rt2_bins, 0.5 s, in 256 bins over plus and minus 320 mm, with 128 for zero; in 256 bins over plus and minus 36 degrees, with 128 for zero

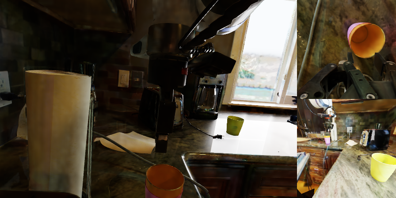R 344 357 161, -9 6 -99, -76 64 11, 41. Camera 129 574 314, 76 -62 -21, -62 -78 8

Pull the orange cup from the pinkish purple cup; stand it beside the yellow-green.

0 128 122 115 128 128 128 139
